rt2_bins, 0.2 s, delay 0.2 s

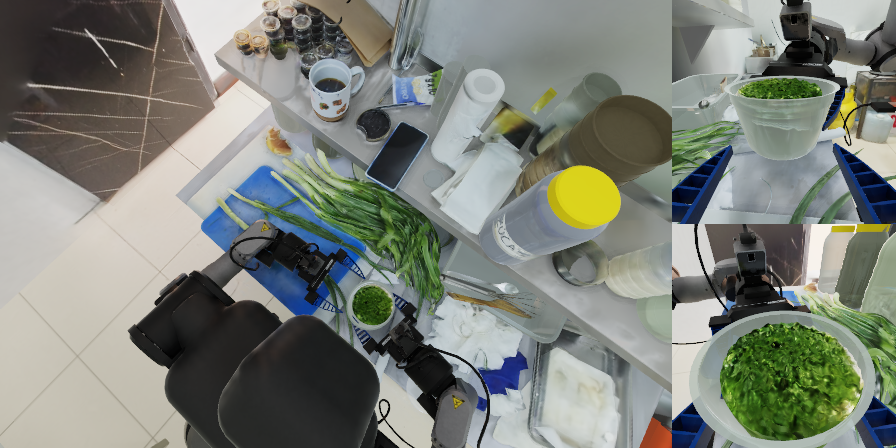R 243 -39 128, 17 95 -26, 99 -17 1, 97. L 239 22 117, 7 -100 -6, -100 -7 0, 101. Camera 139 -13 1014, 24 19 -95, 63 -78 0

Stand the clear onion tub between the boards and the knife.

0 129 123 121 126 128 128 115 128 137 129 129 128 131 0
